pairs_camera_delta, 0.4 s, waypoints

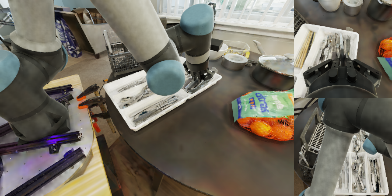R 228 -89 532, 37 36 85, 72 47 -51, 17. Camera 382, -3 -71 -70

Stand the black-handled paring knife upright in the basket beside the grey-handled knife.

position x=-8 y=-58 z=-42 rotation rx=+0.7 ry=+0.3 rz=+3.0 grip=-17
